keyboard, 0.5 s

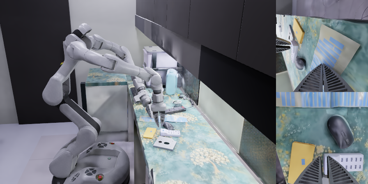R 152 798 1519, 10 99 -2, 99 -10 -7, 15. L 110 841 1734, 32 62 -72, -25 79 56, 0. Camera 854, 0 34 94, 100 0 0

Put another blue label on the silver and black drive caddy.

R> a25 f4 w58 j2 x1
